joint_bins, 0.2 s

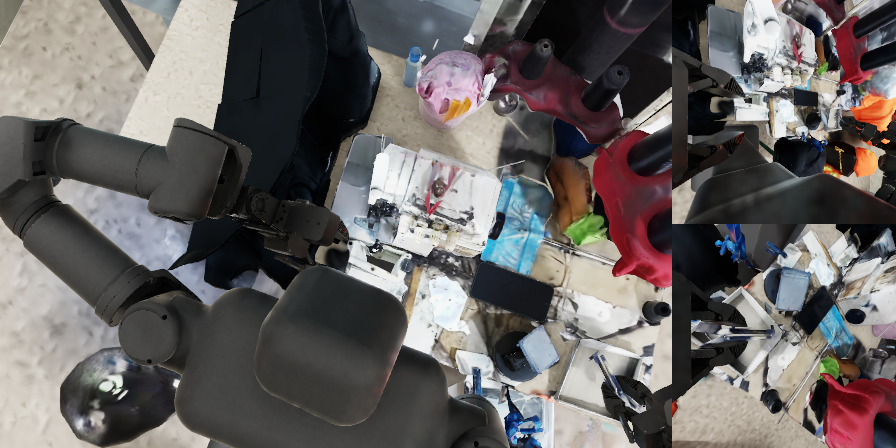R joints 66 -32 -69 -122 -16 18 78, 169 -516 70, 40 39 -83, 70 -71 0, 22. L joints 72 110 102 -154 109 59 -6, 203 46 207, 1 -62 -78, -100 -1 0, 55. Camera 57 -9 1228, 19 7 -98, 35 -94 0

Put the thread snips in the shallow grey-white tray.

125 129 138 130 132 128 121 20 128 128 128 128 128 128 128 149
